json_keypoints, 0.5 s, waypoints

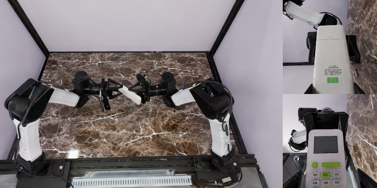R 311 -9 153, -14 99 -1, -1 -1 -100, 77. L 334 43 157, -2 -100 -1, 0 1 -100, 54. Camera -114 -30 838, 52 -3 -85, -3 -100 2
{"right": {"points": [328.2, -127.8, 153.6, 312.0, -8.6, 201.5, 310.8, -9.3, 104.5]}, "left": {"points": [337.2, 163.0, 158.2, 334.3, 43.5, 119.6, 334.3, 42.6, 194.0]}}

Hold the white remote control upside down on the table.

{"right": {"points": [331.2, -178.0, 153.2, 315.3, -58.9, 201.7, 314.8, -59.2, 104.3]}, "left": {"points": [337.5, 163.2, 158.6, 334.2, 43.6, 128.3, 334.5, 42.9, 186.0]}}
